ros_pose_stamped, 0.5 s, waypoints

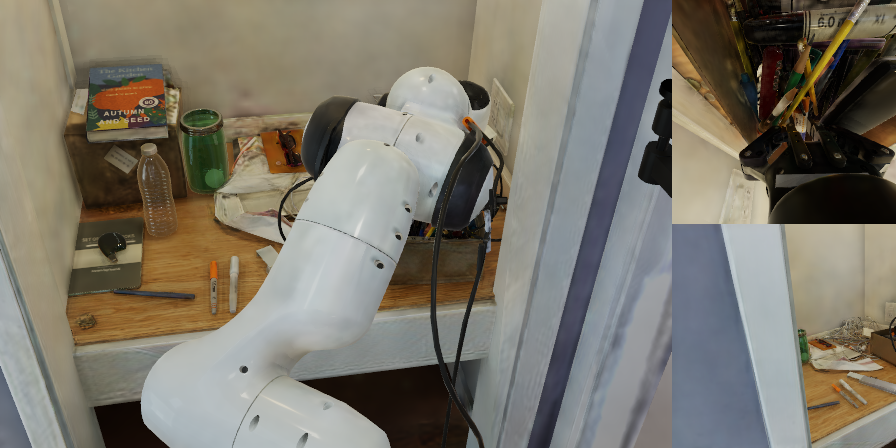R 748 -317 66, 40 2 -92, 11 99 7, 25. Camera -445 -40 961, 78 -5 -62, -7 -100 0
pose: {position: {x: 0.7480, y: -0.3166, z: 0.0663}, orientation: {x: 0.061, y: 0.977, z: 0.024, w: 0.204}}
gripper: {position: 0.0250}

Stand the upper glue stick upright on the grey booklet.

pose: {position: {x: 0.7373, y: -0.3107, z: 0.1108}, orientation: {x: 0.066, y: 0.981, z: 0.005, w: 0.180}}
gripper: {position: 0.0000}
